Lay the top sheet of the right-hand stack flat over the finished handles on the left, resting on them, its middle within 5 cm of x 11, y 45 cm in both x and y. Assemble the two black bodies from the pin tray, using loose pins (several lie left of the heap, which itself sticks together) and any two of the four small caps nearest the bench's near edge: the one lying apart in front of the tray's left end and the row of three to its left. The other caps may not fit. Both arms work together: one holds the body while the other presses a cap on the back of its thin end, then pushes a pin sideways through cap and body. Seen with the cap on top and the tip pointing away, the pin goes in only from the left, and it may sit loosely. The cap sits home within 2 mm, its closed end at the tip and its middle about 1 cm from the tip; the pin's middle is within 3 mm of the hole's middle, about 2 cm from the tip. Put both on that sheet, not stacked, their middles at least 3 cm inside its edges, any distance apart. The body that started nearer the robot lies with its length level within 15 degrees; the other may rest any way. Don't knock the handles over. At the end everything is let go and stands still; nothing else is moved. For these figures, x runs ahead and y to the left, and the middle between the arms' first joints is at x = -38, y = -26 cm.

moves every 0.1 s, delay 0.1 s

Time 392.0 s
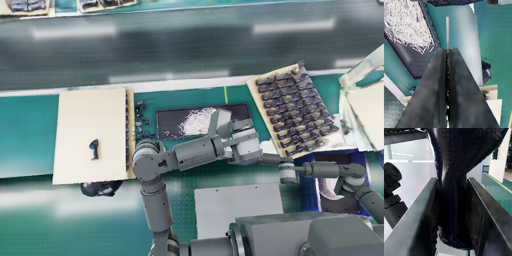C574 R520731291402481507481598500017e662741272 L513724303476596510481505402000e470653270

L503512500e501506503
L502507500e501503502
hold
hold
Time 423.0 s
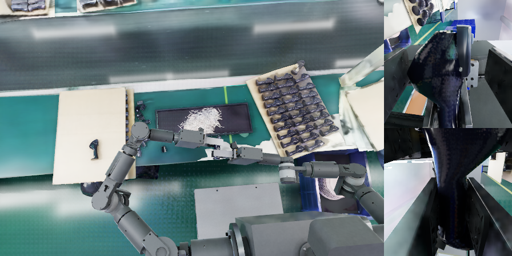C574 R520732291402481507481598500017e662741272 L528732301598519490519402493056e424715248

hold
L500501500500500500495
L499500500500500500495
L500500500500500500492
L500500500500500500492
L500500500500500500492
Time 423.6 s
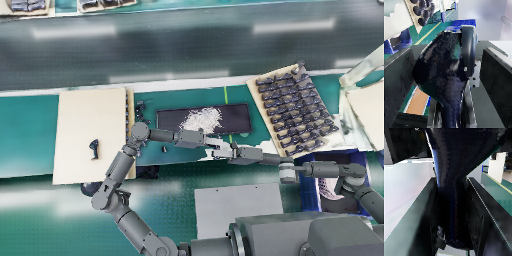C574 R520731291402481507481598500017e662741272 L528733301598520491519402493047e424715248

L500500500500500500492
L500500500500500499492
L500500500500500500492
L500500500500501500492
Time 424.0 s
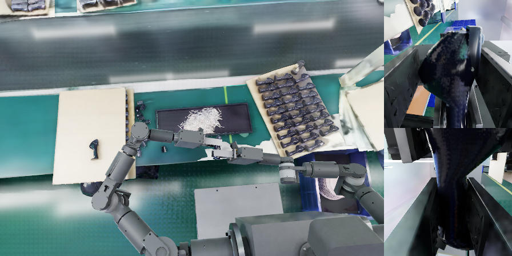C574 R520731291402481507481598501017e662741272 L527733301598520491519402493040e424715248

L500500500500500500495
L500500500500500500506
hold
hold
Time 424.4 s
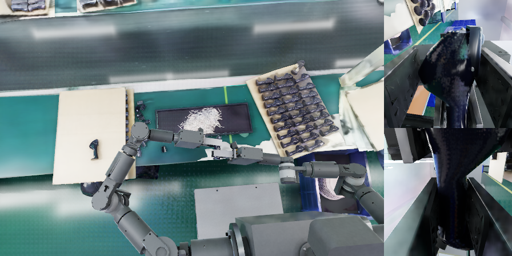C574 R520731291402481507481598500017e662741272 L527734301598520491519402493040e424715248

hold
hold
R500500500500500500515
R500500500500500500515
R500501500500500500507
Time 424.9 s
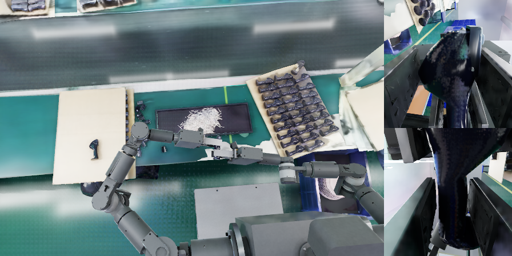C574 R520731291402481507481598500028e662741272 L527734301598520490519402493040e424715248

hold
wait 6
R514502500e514502500
R541506499e541504499
R547507499e546503497
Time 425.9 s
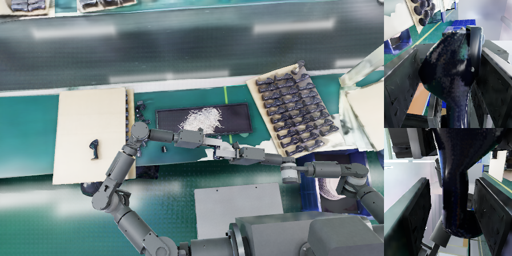C574 R525731291402481506481598500032e665741272 L527734301598520491519402493040e424715248

R524505500e524501498
R505501500
R500500500
hold
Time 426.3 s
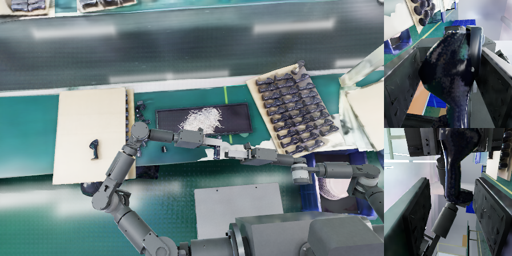C574 R534733291402481507481598500032e676742272 L527734301598520491519402493040e424715248

hold
L494504500501500503500e498497499
L476514500503502512500e493487498
L450525502506502524500e488476496
L424530505507501533500e484468491
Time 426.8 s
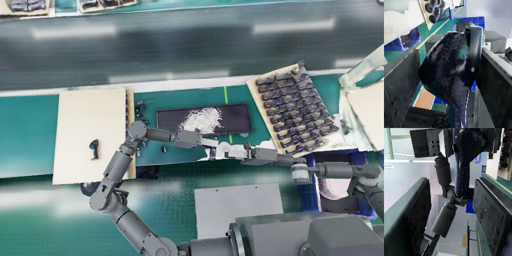C574 R534733291402481507481598500032e676742272 L520738301594532489531405490040e422711247

L403527507505498537500e483465487
L392518507503494537500e484467483
L394507505502491534500e486472482
L412499501501491527500e489479483
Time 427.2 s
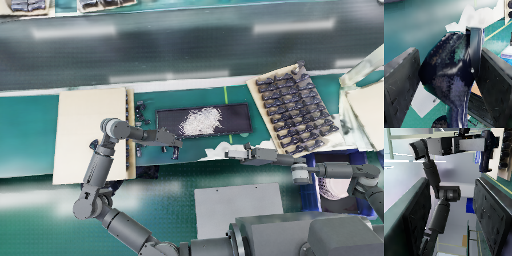C574 R534733291402481507481598500032e676742272 L480748303565576496575435487039e416698242

L445497499500493516500e494487489
L479498499500497506500e497495495
L496499500
hold
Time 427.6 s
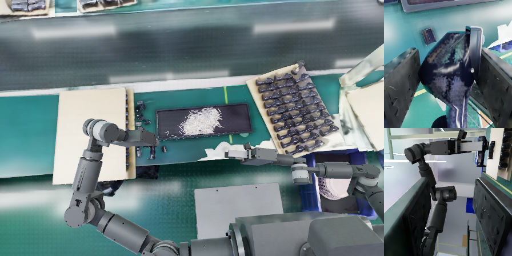C574 R534733291402481507481598500032e676742272 L460747304549587501587452494039e413693238

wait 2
L493504501500499502500e500501500
L475514506499497508500e501501502
L453524510498494515500e503501506
L436529510496491521500e504502509
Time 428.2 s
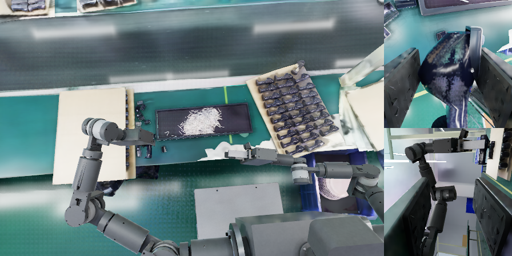C574 R534733291402481507481598500032e676742272 L452750306541591502591459497039e414693239

L425529507495490525500e506503510
L422524503495491526500e506504510
L428516498495492524500e505503509
L443509496495494519500e505502508
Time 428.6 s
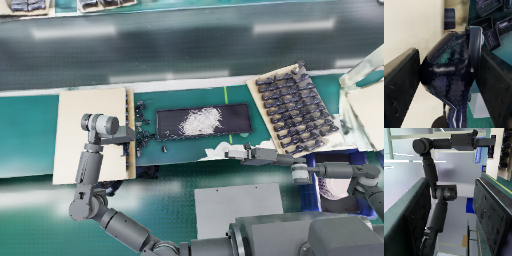C574 R534733291402481507481598500032e676742272 L421761308507600500599494511039e416694243

L465503497497496511500e503502506
L487501498499499504500e501501502
L498501499
hold
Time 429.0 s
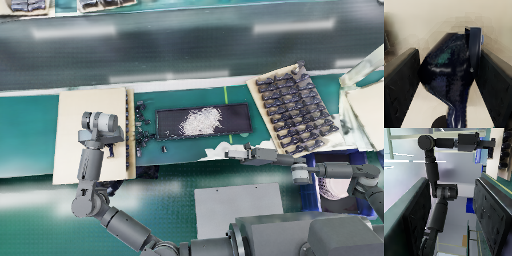C574 R534733291402481507481598500032e676742272 L408763307492600496598509516039e417695244

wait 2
L500505500
L500511500
L500510500
L500507500
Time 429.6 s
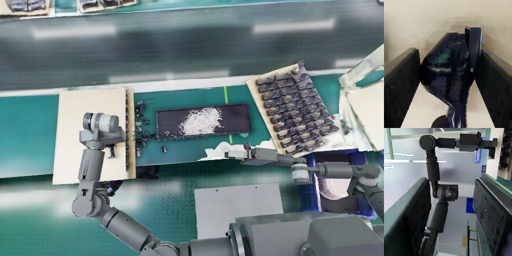C574 R534733291402481507481598500032e676742272 L409765307492600496598508516039e417696244

L500503500
hold
L499500500500500500514
L500500500500500500512
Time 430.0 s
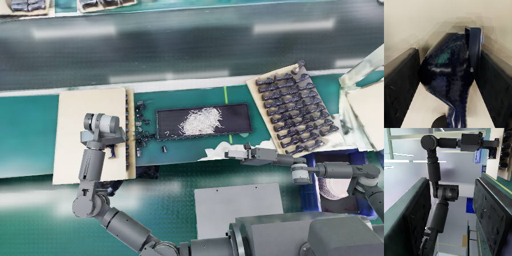C574 R534733291402481507481598500032e676742272 L409767307492600496598508516043e417696244

hold
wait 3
L500494500
L500488500
L500486500
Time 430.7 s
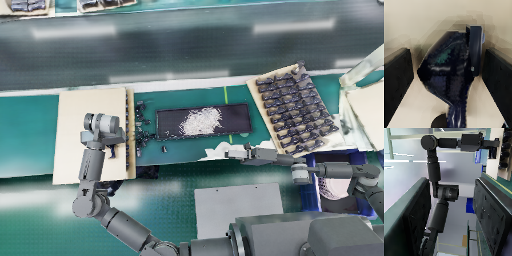C574 R534733291402481507481598500032e676742272 L409766307492600495598508516052e417696244

L500486500
L500486500
L500487501
L500486501
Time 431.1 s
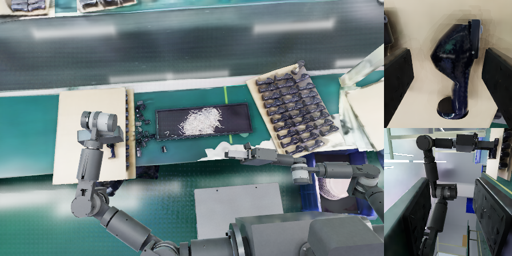C574 R534733291402481507481598500032e676742272 L408760306492600495598509516052e417694245

L500486500
L500486500
L500485500
L500485500
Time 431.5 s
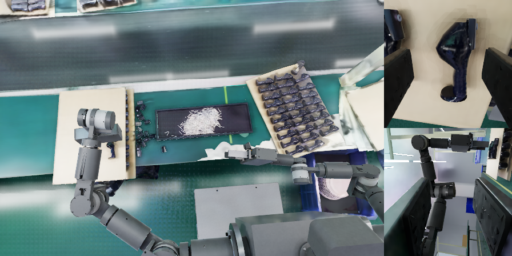C574 R534733291402481507481598500032e676742272 L408755306492600495598509516052e417692245

L500487500
L500493501
L500498501
hold
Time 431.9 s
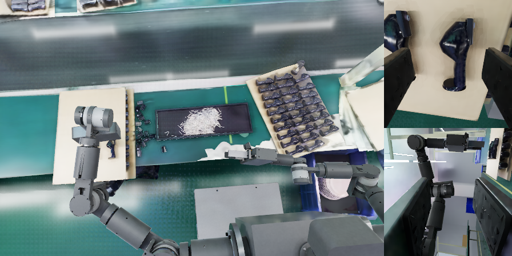C574 R534733291402481507481598500032e676742272 L408750307492600495598509516052e417690246

hold
hold
hold
hold
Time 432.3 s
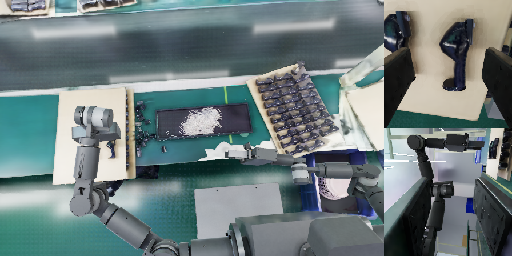C574 R534733291402481507481598500032e676742272 L408750307492600495598509516052e417690246

hold
hold
hold
hold
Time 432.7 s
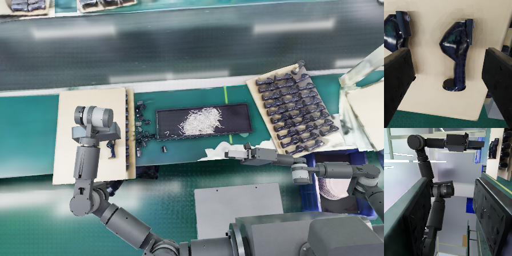C574 R534733291402481507481598500032e676742272 L408750307492600495598509516052e417690246

hold
hold
hold
hold
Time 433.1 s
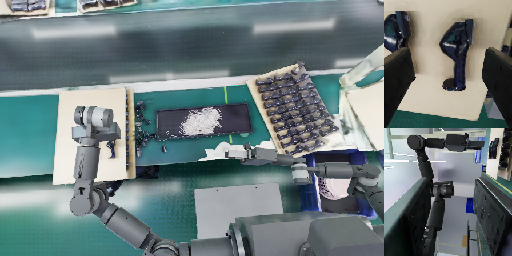C574 R534733291402481507481598500032e676742272 L408750307492600495598509516052e417690246

done
